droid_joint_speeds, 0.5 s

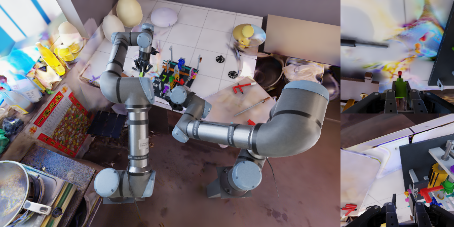R joints -34 -94 -127 -41 52 -88, 502 -94 152, 58 -24 -78, 57 80 19, 29. L joints -93 -147 -41 -107 103 24, 722 197 72, -40 24 -89, -51 -86 -1, 21. Camera -122 18 1068, 47 0 -89, -4 -100 -2

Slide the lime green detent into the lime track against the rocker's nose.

[0.00, 0.00, 0.00, 0.00, 0.00, 0.00, 0.66, 0.01, 0.28, -0.51, 0.61, -0.19, 0.05, 1.00]
